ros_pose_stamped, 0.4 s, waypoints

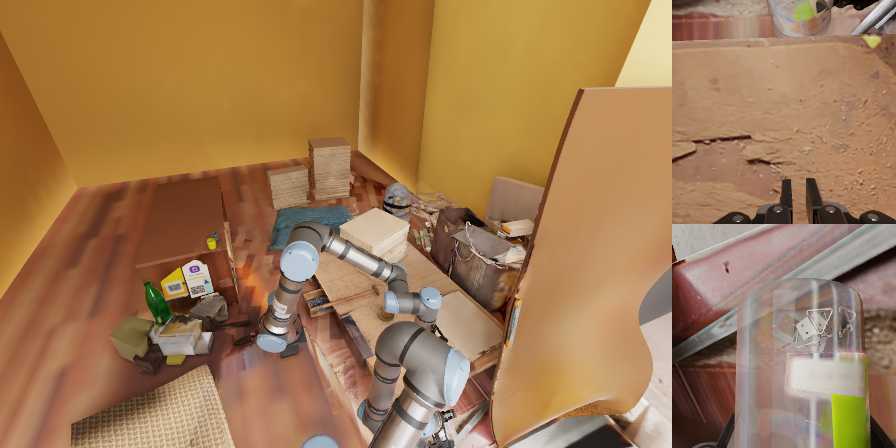R 488 -219 -54, 55 26 -80, -84 22 -50, 77. L 476 -36 109, 0 0 -100, -100 -8 0, 13. Camera -69 -676 1210, 26 80 -54, 95 -30 0
right_pose: {position: {x: 0.4881, y: -0.2192, z: -0.0545}, orientation: {x: -0.619, y: 0.718, z: -0.084, w: 0.308}}
right_gripper: {position: 0.0765}
left_pose: {position: {x: 0.4761, y: -0.0360, z: 0.1089}, orientation: {x: -0.736, y: 0.677, z: 0.001, w: 0.002}}
left_gripper: {position: 0.0130}

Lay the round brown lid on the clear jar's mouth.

right_pose: {position: {x: 0.4882, y: -0.2189, z: -0.0547}, orientation: {x: -0.620, y: 0.716, z: -0.084, w: 0.309}}
right_gripper: {position: 0.0364}
left_pose: {position: {x: 0.4747, y: -0.0207, z: 0.1179}, orientation: {x: -0.742, y: 0.670, z: 0.001, w: 0.002}}
left_gripper: {position: 0.0125}
